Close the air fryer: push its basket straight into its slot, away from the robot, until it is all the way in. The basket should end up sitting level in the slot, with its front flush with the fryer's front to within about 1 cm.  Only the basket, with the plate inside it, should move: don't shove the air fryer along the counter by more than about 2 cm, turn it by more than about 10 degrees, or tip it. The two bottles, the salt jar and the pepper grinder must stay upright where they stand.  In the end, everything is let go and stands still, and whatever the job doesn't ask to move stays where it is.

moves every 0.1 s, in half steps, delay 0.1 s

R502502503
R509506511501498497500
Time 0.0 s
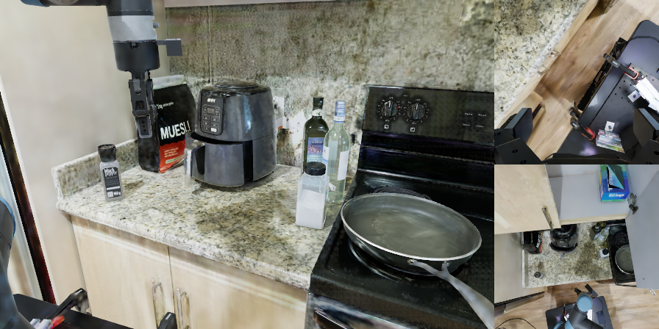C520 R452541407503600502519502402085

R520514523502494496500
R532526539503490493500
R543540556503486491500
R554554572504482488500
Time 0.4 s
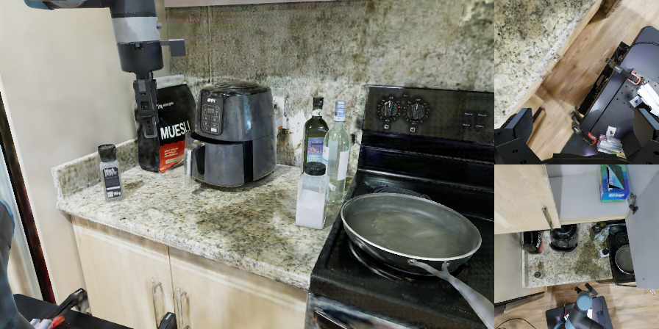C520 R454542410505600503521502402085

R560566590505478485500
R563578605507474481500
R561590620509472480500
R557602632509470477500
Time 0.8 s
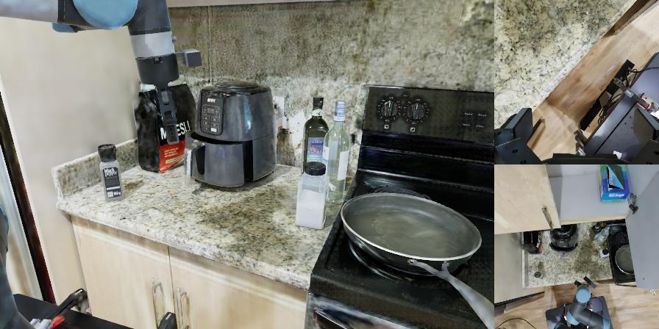C520 R462549422512599507531503405085

R548610641511468476500
R536620648513466475500
R522626652513464475500
R507632652514464474500
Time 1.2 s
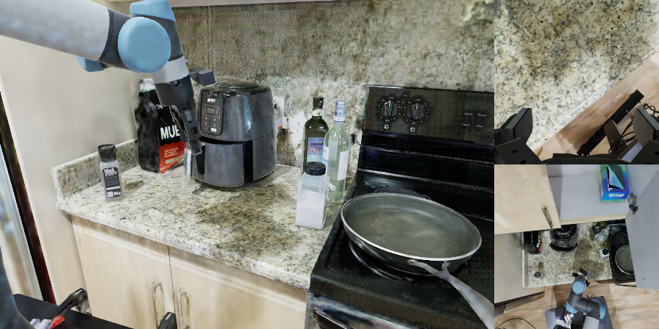C520 R469562439521597514543504410085

R491634649514462474500
R474636645514462474500
R459634636514462474500
R443632627514464474500
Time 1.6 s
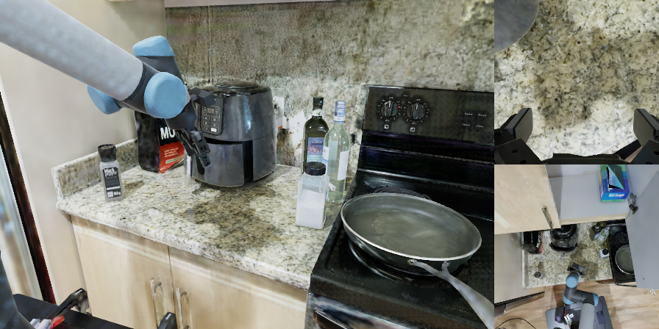C520 R468577458528593524557504418085

R432628613515466476500
R422622600516466478500
R416614585516468478500
R412604571516470480500
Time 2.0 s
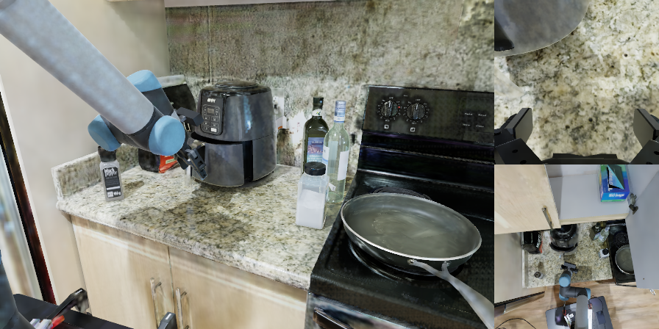C520 R461591472534587535569503427085

R414594558514472481500
R415584545514476484500
R422572534510478486500
R431562525510482489500
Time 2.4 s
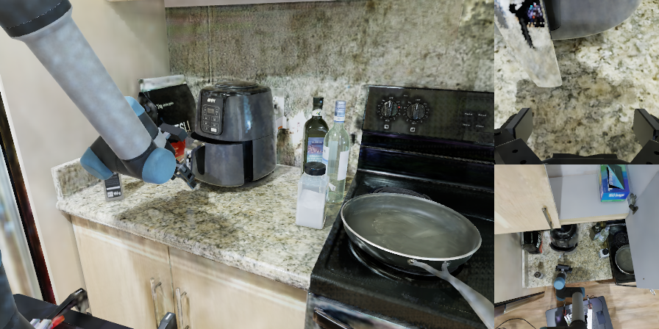C520 R451601480536582545577502436085

R443550515506486491500
R458538508506490494500
R471526502502494496500
R482518497
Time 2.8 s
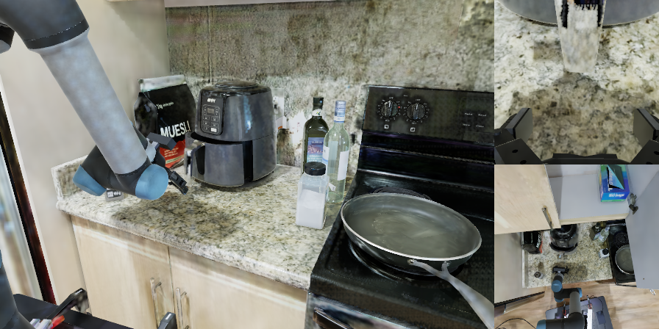C520 R445606482536579550580501440085

R488512496
R492510495
R494508494
R495508496
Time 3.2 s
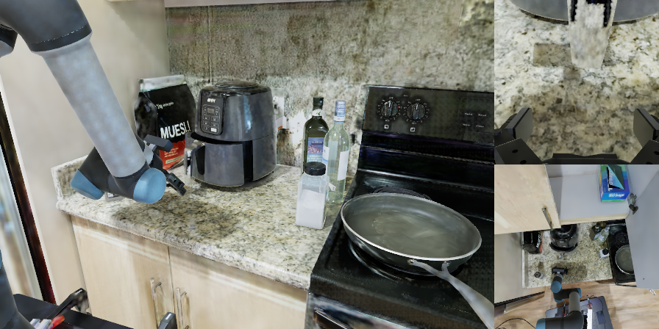C520 R444607482536578550580501441085

R498506497
R499504498
hold
hold
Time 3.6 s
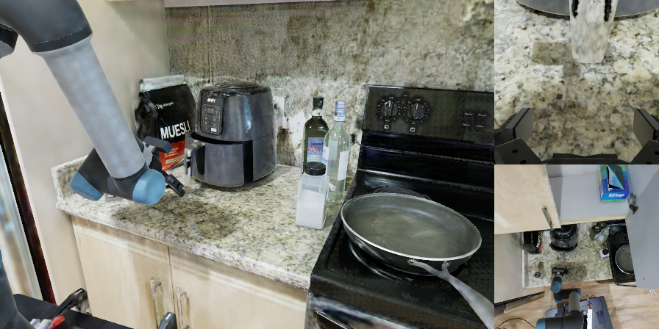C520 R444608481536579550581500441085

hold
hold
R506498506500500500460
R512496511500500500460
R520496516500500500460
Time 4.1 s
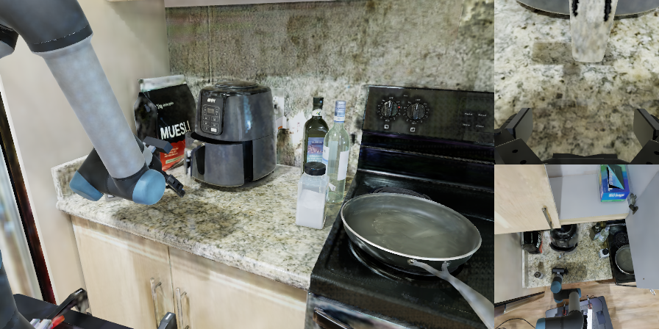C520 R444608482536579550581500441085

R525494520
R526494522500500500460
R527494523502500499460
R525490524502500499460
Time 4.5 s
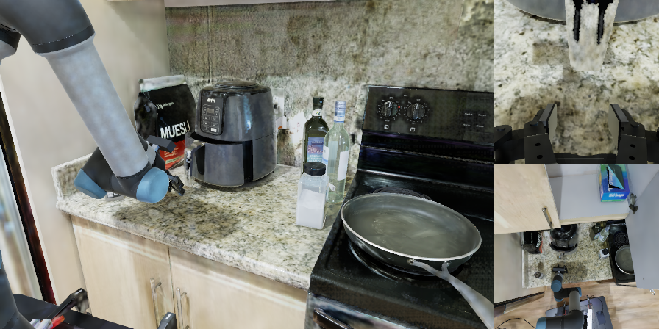C520 R446608483536579549581500441045

R522486524502500499460
R521482522501500502463
R517480520501500502476
R516476518501500502491
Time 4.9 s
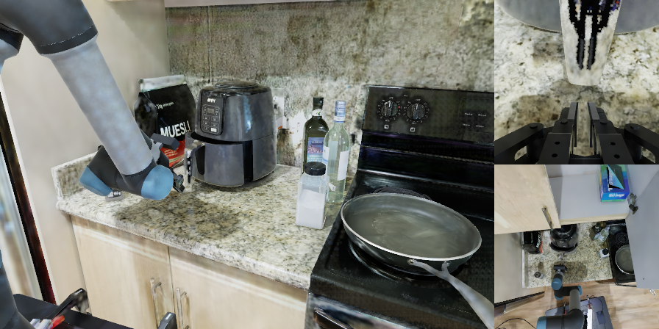C520 R448607486536579549581500441005

R516472518502500499495
R515470516
R515468516
R515466516
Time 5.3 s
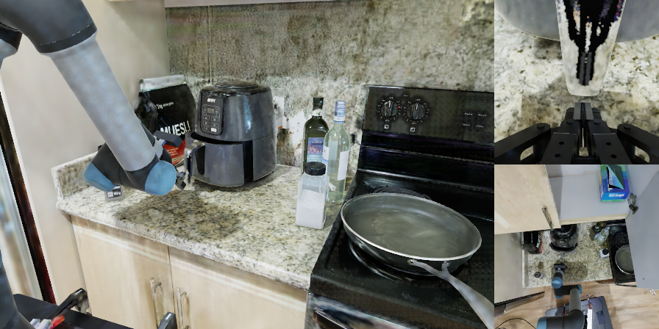C520 R450605488536579549581500441001

R515466516
R516466518
R518466517
R519466519
